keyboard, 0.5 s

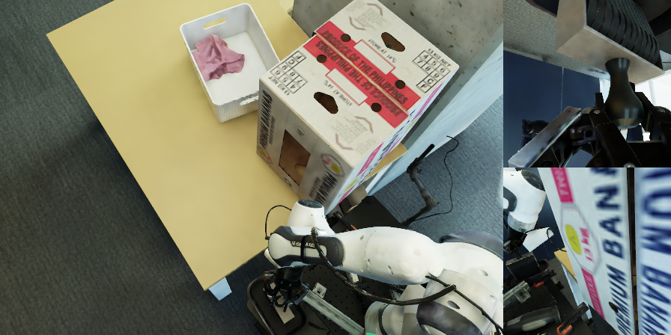R 90 1341 78, -21 67 -71, 96 0 -29, 35. Camera 1509, 1 93 36, 100 -1 0

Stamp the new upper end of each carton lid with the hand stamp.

> x35
